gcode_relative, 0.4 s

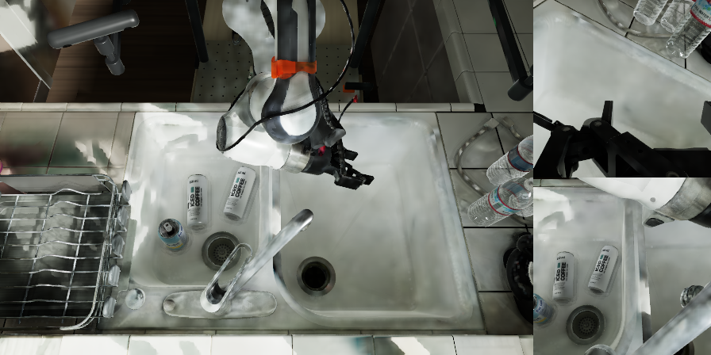R 368 222 100, -8 87 -48, 88 29 37, 80. Camera 736 23 839, -41 -2 -91, -5 100 0

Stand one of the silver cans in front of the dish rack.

G91 G1 X0.6 Y-46.9 Z-4.0 A-4.9 B-4.3 C3.1 S80.2
